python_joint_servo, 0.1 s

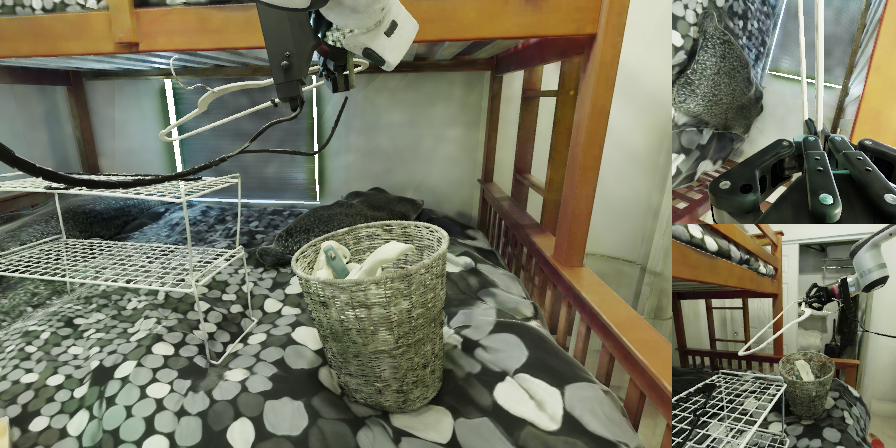R joints 11 -6 -21 -113 75 113 -23, 630 99 566, 43 84 -32, 1 35 94, 5. Camera 219 -467 524, 58 76 -30, 79 -61 -1
arm.servo_j([0.195, -0.098, -0.361, -1.980, 1.315, 1.977, -0.394])
arm.gripper.move(0.005)

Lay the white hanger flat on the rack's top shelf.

arm.servo_j([0.222, -0.079, -0.335, -2.028, 1.398, 2.008, -0.458])
arm.gripper.move(0.000)
